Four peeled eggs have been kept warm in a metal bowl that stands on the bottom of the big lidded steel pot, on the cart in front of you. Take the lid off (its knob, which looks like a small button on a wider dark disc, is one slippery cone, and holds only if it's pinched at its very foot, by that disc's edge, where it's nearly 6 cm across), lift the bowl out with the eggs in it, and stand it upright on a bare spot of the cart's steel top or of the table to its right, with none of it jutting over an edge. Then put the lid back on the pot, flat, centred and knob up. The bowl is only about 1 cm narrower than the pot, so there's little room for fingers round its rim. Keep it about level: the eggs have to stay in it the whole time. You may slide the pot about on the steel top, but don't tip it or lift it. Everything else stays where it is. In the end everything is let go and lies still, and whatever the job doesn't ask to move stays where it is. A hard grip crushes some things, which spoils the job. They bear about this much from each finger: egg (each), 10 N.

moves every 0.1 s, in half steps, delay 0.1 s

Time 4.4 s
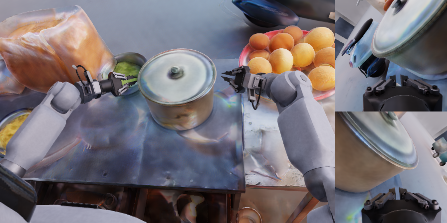C552 R520683430448543573527427563010e561649285 L443685438569544558512573432011e356656309

R497510514 L508506514
R496506512499498498500 L504506511
R496506512501496497500 L506506510501504504500
R496508512 L507504512501504504500
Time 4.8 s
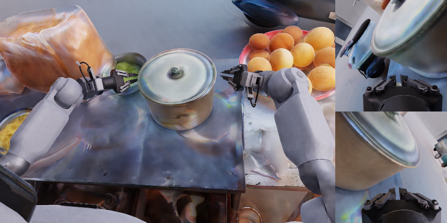C552 R520685433447545572524426563010e558648289 L445686441569545557508574433011e359655313

R497508514501498497500 L506502515501504504500
R495508515500496496500 L507504512
R495506515 L507506512500504504500
R499504507 L505504507
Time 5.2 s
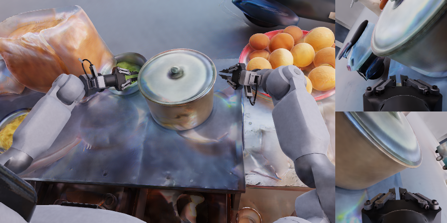C552 R519687436447545571521425563010e557647292 L446686443569546556504574433011e361653316

L501500504
hold
hold
hold
hold
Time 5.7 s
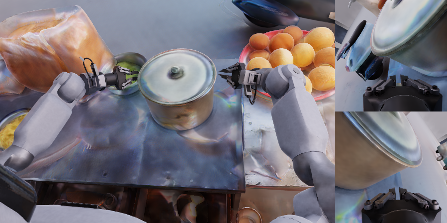C552 R519687436447545571521425563010e556647293 L446686444569547555503574433011e362653318

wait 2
R491506514 L513504512
R481510529 L525510525
R471510540 L534512532
R474512543502500499500 L534514536
